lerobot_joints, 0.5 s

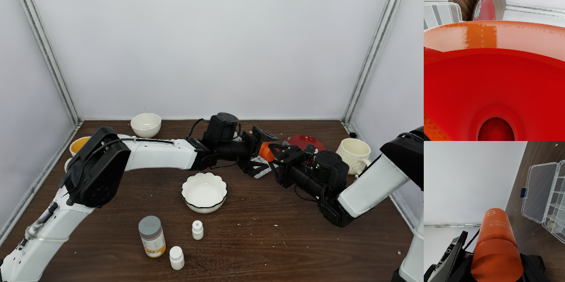R joints 29 103 27 72 -4 87, 377 -178 134, 84 54 -8, -4 -9 -100, 50. L joints -51 143 112 12 20 -94, 391 -171 129, 29 -91 -31, 27 -23 94, 84. Camera -193 -8 648, 78 1 -63, 1 -100 0
{"right_j1.pos": 28.7, "right_j2.pos": 102.7, "right_j3.pos": 26.7, "right_j4.pos": 71.5, "right_j5.pos": -4.2, "right_j6.pos": 87.1, "right_grip.pos": 56, "left_j1.pos": -50.9, "left_j2.pos": 142.6, "left_j3.pos": 111.8, "left_j4.pos": 11.6, "left_j5.pos": 20.3, "left_j6.pos": -93.6, "left_grip.pos": 95}

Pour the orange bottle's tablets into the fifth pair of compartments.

{"right_j1.pos": 26.9, "right_j2.pos": 102.5, "right_j3.pos": 26.7, "right_j4.pos": 64.0, "right_j5.pos": -5.4, "right_j6.pos": 82.6, "right_grip.pos": 9, "left_j1.pos": -48.7, "left_j2.pos": 142.4, "left_j3.pos": 110.9, "left_j4.pos": 9.7, "left_j5.pos": 16.8, "left_j6.pos": -93.7, "left_grip.pos": 97}
